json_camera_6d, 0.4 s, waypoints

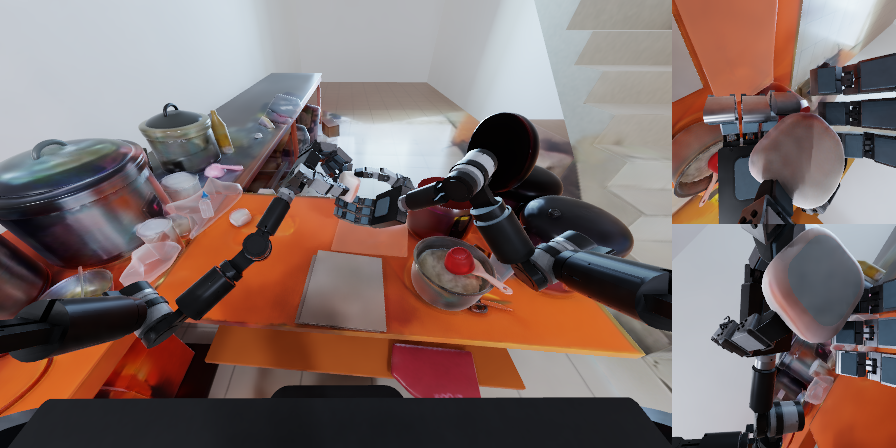R 44 -117 669, -87 -40 -29, 49 -67 -55, 69, tips -108 -53 139, -129 -137 138, -100 -151 138, -77 -172 130. L 26 -119 658, 80 49 35, 3 -62 78, 40, tips -106 59 137, -121 126 124, -89 138 133, -56 143 123. Base. Camera 686, 0 -75 -66
{"right": {"position": [0.044, -0.117, 0.669], "rotation": [-0.023, 0.626, -0.780, 0.494, -0.671, -0.553], "gripper": 0.069, "thumb": [-0.108, -0.053, 0.139], "index": [-0.129, -0.137, 0.138], "middle": [-0.100, -0.151, 0.138], "ring": [-0.077, -0.172, 0.130]}, "left": {"position": [0.026, -0.119, 0.658], "rotation": [-0.603, 0.613, 0.510, 0.033, -0.620, 0.784], "gripper": 0.040, "thumb": [-0.106, 0.059, 0.137], "index": [-0.121, 0.126, 0.124], "middle": [-0.089, 0.138, 0.133], "ring": [-0.056, 0.143, 0.123]}, "base": [0.000, 0.000, 0.000]}

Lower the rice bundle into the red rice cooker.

{"right": {"position": [0.041, -0.118, 0.671], "rotation": [-0.021, 0.629, -0.777, 0.498, -0.667, -0.554], "gripper": 0.039, "thumb": [-0.106, -0.053, 0.139], "index": [-0.125, -0.131, 0.134], "middle": [-0.089, -0.136, 0.132], "ring": [-0.057, -0.143, 0.123]}, "left": {"position": [0.024, -0.118, 0.662], "rotation": [-0.610, 0.612, 0.504, 0.023, -0.622, 0.783], "gripper": 0.038, "thumb": [-0.106, 0.058, 0.137], "index": [-0.121, 0.126, 0.124], "middle": [-0.089, 0.138, 0.133], "ring": [-0.057, 0.144, 0.123]}, "base": [0.000, 0.000, 0.000]}
